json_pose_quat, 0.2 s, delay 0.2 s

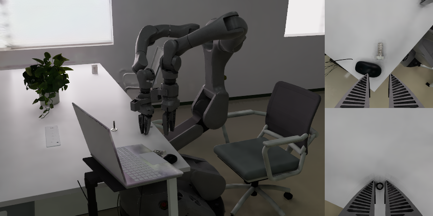R 443 26 15, 4 3 -100, 43 -90 -1, 23. L 414 343 152, 0 0 -100, -77 -64 0, 46. Camera 964 1745 817, -32 -88 -34, -94 34 0
{"right": {"position": [0.443, 0.026, 0.015], "rotation": [0.008, -0.975, -0.219, -0.023], "gripper": 0.023}, "left": {"position": [0.414, 0.343, 0.152], "rotation": [0.002, 0.906, -0.423, 0.001], "gripper": 0.046}}

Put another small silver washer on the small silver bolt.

{"right": {"position": [0.444, 0.028, 0.015], "rotation": [0.009, -0.976, -0.218, -0.025]}, "left": {"gripper": 0.047}}
